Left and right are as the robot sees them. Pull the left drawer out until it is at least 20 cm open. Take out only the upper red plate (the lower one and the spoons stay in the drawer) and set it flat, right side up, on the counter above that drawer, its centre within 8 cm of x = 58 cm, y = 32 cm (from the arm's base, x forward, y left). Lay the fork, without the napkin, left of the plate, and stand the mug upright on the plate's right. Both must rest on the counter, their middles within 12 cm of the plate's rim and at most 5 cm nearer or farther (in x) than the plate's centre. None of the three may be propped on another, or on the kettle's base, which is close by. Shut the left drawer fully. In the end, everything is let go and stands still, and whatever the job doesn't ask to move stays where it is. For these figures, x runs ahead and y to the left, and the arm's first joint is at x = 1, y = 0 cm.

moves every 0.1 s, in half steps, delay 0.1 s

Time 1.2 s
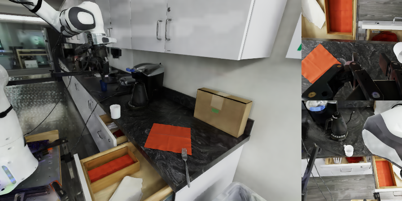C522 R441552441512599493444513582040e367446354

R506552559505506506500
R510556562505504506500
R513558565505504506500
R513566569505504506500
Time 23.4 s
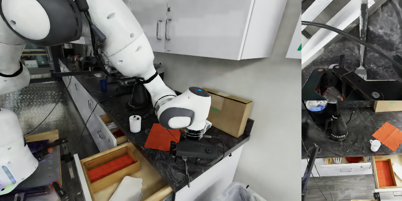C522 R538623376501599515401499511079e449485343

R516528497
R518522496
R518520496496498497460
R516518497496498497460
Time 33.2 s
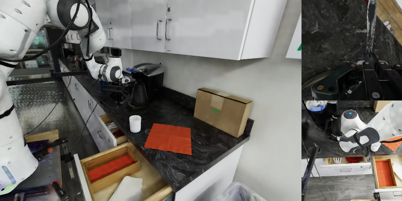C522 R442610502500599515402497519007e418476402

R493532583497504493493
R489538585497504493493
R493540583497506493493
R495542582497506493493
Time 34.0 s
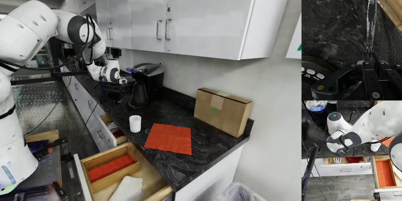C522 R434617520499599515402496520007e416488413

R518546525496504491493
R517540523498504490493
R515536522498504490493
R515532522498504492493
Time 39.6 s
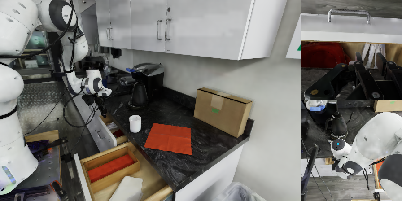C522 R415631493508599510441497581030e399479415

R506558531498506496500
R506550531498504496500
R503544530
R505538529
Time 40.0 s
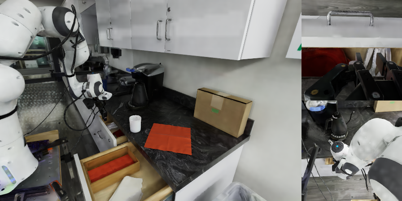C522 R416637493509599508442499582030e398484418

R503536525500504496500
R503536525
R500538524
R500532524
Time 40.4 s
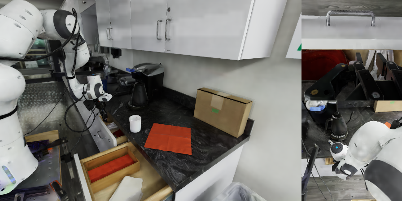C522 R416640493510599508443500582030e397486420

R503526525
R503520525
R503518525
R502516523
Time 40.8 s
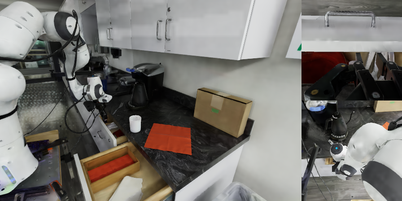C522 R416641494511599508443500582030e397487421

R501518521
R500516518
R500514513
R502508508
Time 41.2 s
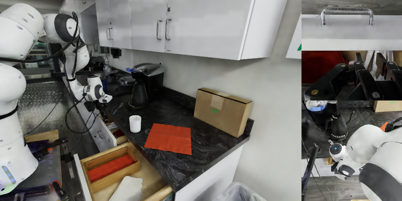C522 R416643496511599508444500583030e396489422

R504502503
R504498498
R503496496
R500496496
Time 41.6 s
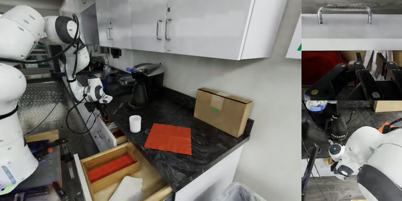C522 R416644497512599508444500583030e395490423

R498496496
R498496496
R498496496
R498496496
R498496496
R498496496
R498496496
R498496496
R498496496
R498496496
R498496496
R498496496
R498498496
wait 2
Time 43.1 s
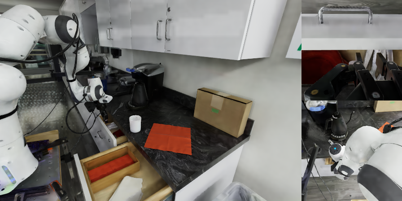C522 R416643497512599508444500583030e395490423

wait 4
R489500492
R480500485
R460500472
R446498466
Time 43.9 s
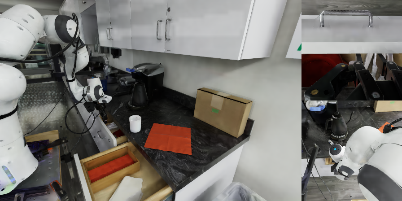C522 R414643495511599507444500583030e394489422

R428498455499500498500
R413498442
R403498435
R398498434
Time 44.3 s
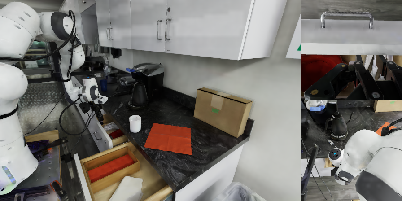C522 R406643489511599507443501582030e389486422

R398498434
R400498435
R428498452
R431498453
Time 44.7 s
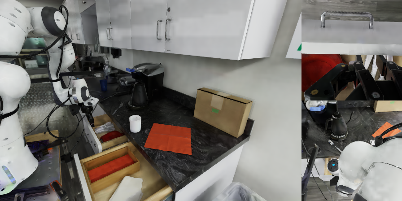C522 R392643480511599506442502582030e381483420

R431498453
R425498449504504500500
R440498458
R434498454
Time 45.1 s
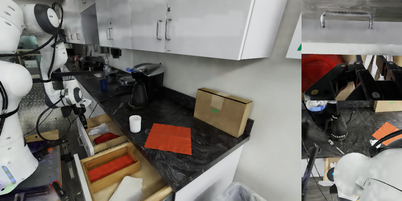C522 R384643474511599506442501582030e374481419

R428498450
R424498448
R436498455
R440498458
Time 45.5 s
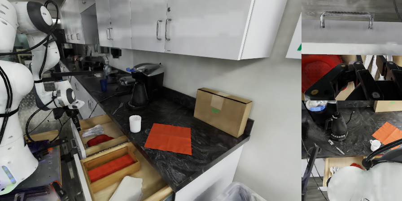C522 R374643468511599506442501582030e367480417

R447498463
R454498469
R460496472
R465496477
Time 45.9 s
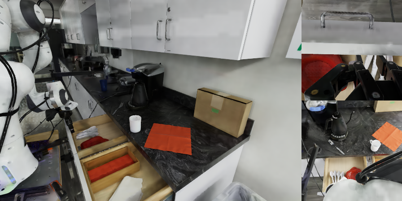C522 R367643463510599506442501582030e362479415

R471496481
R479496488
R482498491
R480498492
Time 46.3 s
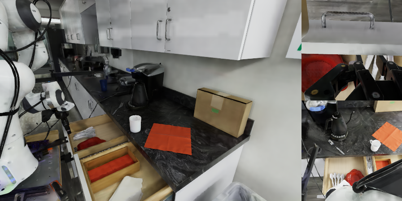C522 R365643460511599506442502582030e359479414

R478498491
R475498490
R475498490
R480498492
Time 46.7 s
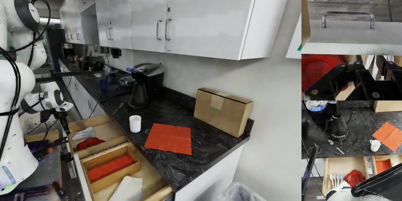C522 R363643459511599506442502582030e358478414

R484498494
R488498499
R491498500
R491496500
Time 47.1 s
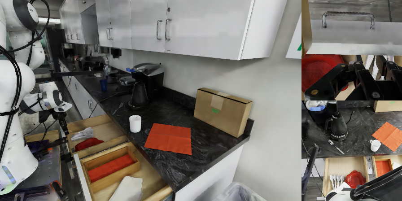C522 R362643459511599506442502582030e357478413

R491496500
R492498502
R492498502
R493498503
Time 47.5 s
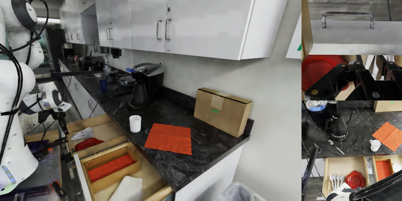C522 R362643458511599507444501583030e355478413

R495500504
R498500505
R500500504
hold
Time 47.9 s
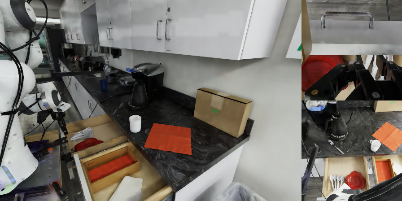C522 R361643458511599507443500582030e355478413

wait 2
R521498508496508500518
R541494512492516502518
R569496518486526502514
R591496523482534504505
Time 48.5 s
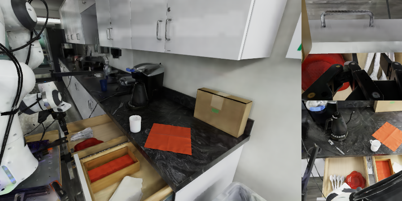C522 R364643459511599505448502586048e359478413

R577496523485528505500
R578504525485532505500
R577512523483534506500
R556514515485524505500
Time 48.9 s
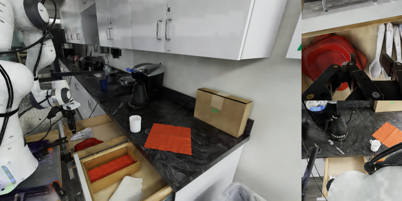C522 R377642462509599497466506594047e369477416

R560524520486526507500
R568534521486532507500
R576546526483538506500
R585556530483542506500
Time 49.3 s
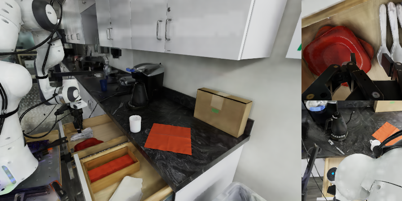C522 R386643464506599490483511598047e377479418

R582560532484542508500
R572560530486540507500
R559554525487534506500
R545548521489528505500
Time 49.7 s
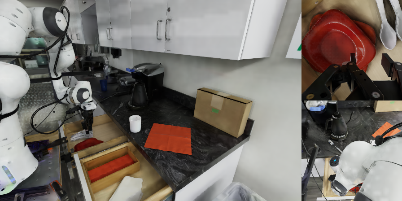C522 R398649468502599484503516599047e384485421

R535542517489524505500
R528536513492520506500
R526532512492518506500
R524528509492516506500
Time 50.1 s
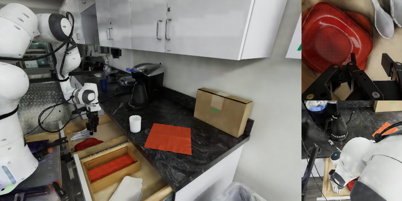C522 R402652470499598481513519597047e388489423

R521526508494512505500
R519526507494512505500
R518526505494512505500
R518526505494512505500
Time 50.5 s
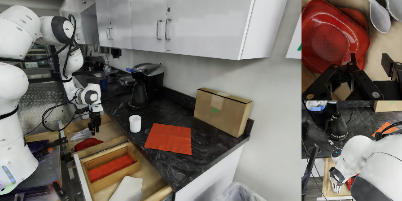C522 R404653471497598480518520596047e390491424

R515522504494510505500
R512520503495506504500
R509518500495504504500
R506518499495504504500
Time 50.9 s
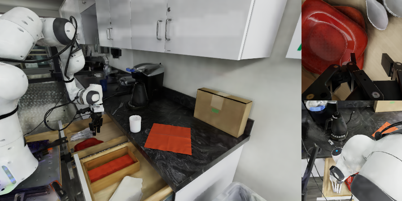C522 R406654472497598480520521596047e390492425

R505516497495504504500
R505516497495504504500
R506514499
R506512499
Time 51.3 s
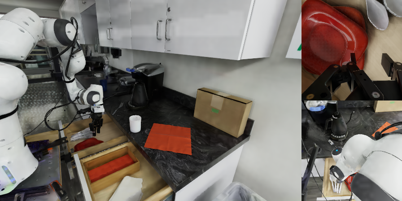C522 R406655471495597478521522595047e391493425

R503506501
hold
hold
R498496501
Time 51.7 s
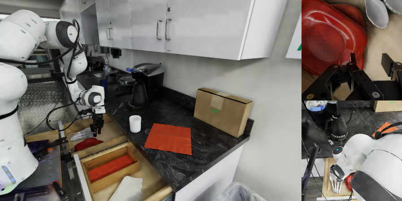C522 R406657472494597478522523595047e392495425

hold
R501496497
R501496497
R501496497
R501496497
R501496497
R501496497
R501496497
R501496497
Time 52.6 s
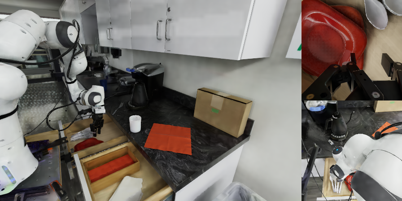C522 R406656472494597478521523595047e392495425

R501496497
R501496497
R501496497
R501496497
R484500490499494498500
R469502482499490498500
R458508476499488498500
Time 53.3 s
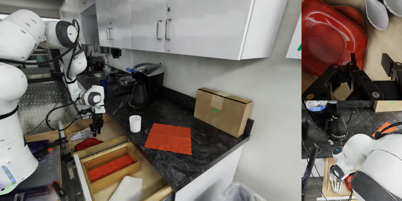C522 R405656471494597477520524595047e391494425

R458512478501488497500
R471512485504490498500
R486518493505494497500
R497522499505496497500
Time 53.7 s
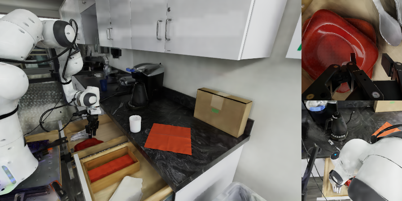C522 R398658467495597475515525596047e388494426

R504526503
R505526506
R503530507
R503536507
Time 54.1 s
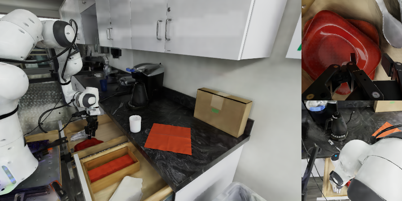C522 R398658467495597476515525596047e388495426

R504540509
R504538509
R504534514
R503528516
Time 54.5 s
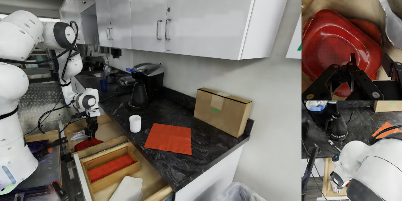C522 R398660465496597475515525596047e388496426

R504526518
R504524518
R503524516504498498460
R502522514504498498460
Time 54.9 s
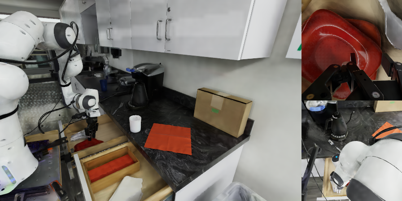C522 R399661466496597476515524596044e388497427

R502518508502498499460
R500510504502498499466
R500504500500500500475
R499504498500500500485
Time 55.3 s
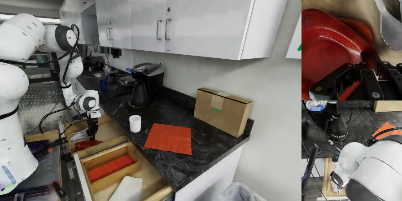C522 R399663468497597478514523596005e388499428

R498504496500502500494
R498504496
R498504496
R498504496
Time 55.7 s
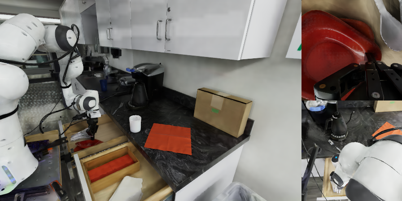C522 R399663468497597478514523596000e388499428

R498504496
R498504496
R498504496
R498504496
R498504496
R498504496
R498504496
R498504496
R498504496
R498504496
R498504496
R498504496
R498504496500502500540
R498504496500502500540
R498504496498502501540
R499502494498502501531
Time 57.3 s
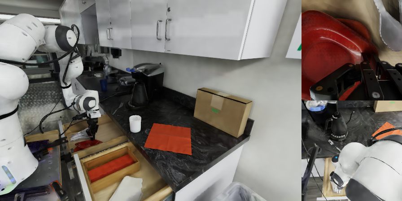C522 R399664468497598478514522597021e388499428

R500500496498502501522
R500498496498502501513
R501492502
R500500500
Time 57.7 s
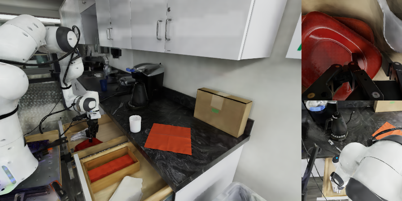C522 R399665467496597477514523596043e389500428

hold
R500498500
R500496500
R500494500
R499492498
R499490498
R499488498
R499486498
R499486498
R500476504498500501500
R500468509496500500500
R502458513486504502500
R501450515473506504500
R503442521463508506500
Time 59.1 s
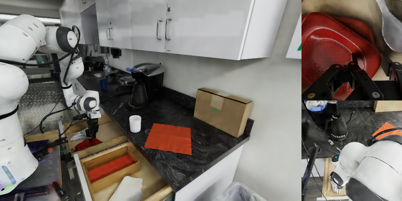C522 R398663467495596472514528595043e389500428

R508440525459510506500
R510446526461510505500
R511460523462510505500
R509476518470506503486
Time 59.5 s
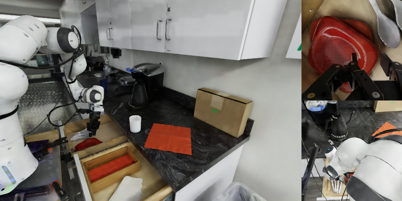C522 R399655470489588455517547587043e390502428

R505486515479504501486
R503492512487502500490
R500490509490500498500
R499486507495500498500
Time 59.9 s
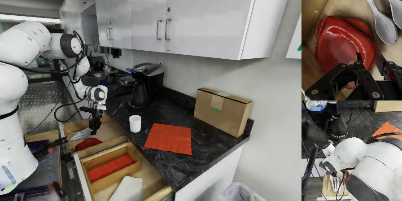C522 R400655471487585448518553583029e391506430

R500482504
R500480504
R499480503
R499482503
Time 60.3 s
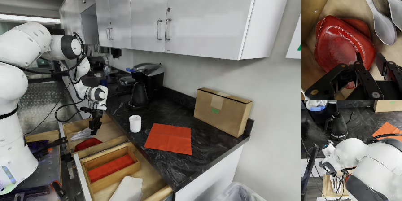C522 R400655471487584448518554582030e391508430

R498486501
R497488499
R497492499
R497492499
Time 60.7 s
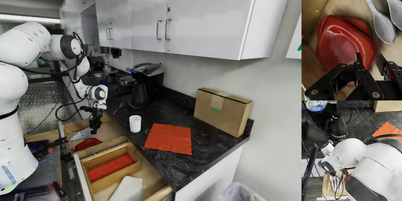C522 R400654472488584447518555582030e391507430

R497494499
R498496496
R498498496
R498498496
